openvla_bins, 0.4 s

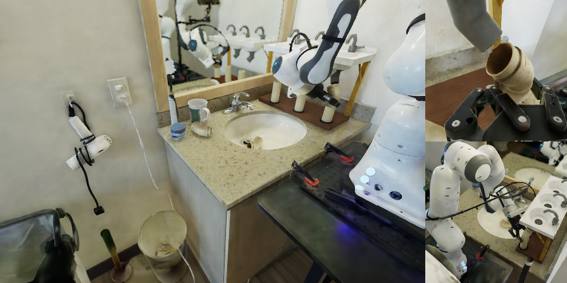R 540 -177 927, 86 34 39, 16 55 -82, 56. Camera 489, -1 -84 -55

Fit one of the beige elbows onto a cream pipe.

128 129 128 127 127 128 203
